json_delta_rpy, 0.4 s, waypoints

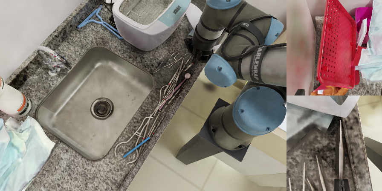R 225 -455 158, 0 0 -100, -98 21 0, 4. L 372 364 538, 50 0 -87, 0 -100 0, 88. Camera 157 4 874, 20 -30 -93, -83 -55 0

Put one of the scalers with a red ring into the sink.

{"right": {"position": {"x": 60.2, "y": 136.9, "z": 48.7}, "rotation": {"roll": 0.1, "pitch": 0.1, "yaw": 4.6}, "grip": 0.00}}
